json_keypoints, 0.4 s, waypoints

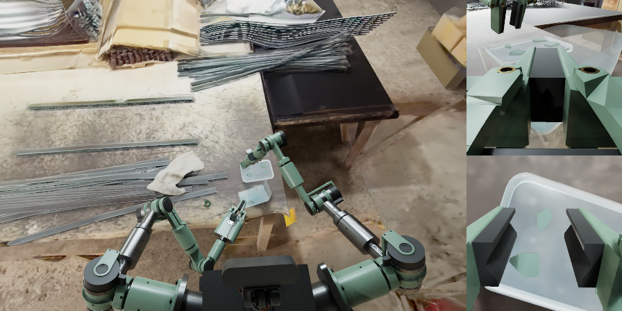R 644 -54 63, 32 14 -94, 39 -92 0, 34. L 415 -3 79, 85 -51 -12, -51 -86 1, 0. Camera -117 48 1321, 55 -1 -84, -6 -100 -2
{"right": {"points": [605.2, -70.9, 175.6, 633.0, -29.6, 63.1, 654.1, -79.2, 63.0]}, "left": {"points": [312.7, 58.4, 93.7, 409.7, -11.5, 79.0, 419.9, 5.6, 78.9]}}

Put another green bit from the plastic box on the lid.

{"right": {"points": [598.3, -70.4, 197.3, 623.1, -22.2, 84.9, 650.2, -85.5, 84.8]}, "left": {"points": [312.3, 59.3, 93.2, 408.8, -10.7, 76.4, 419.1, 6.4, 76.4]}}
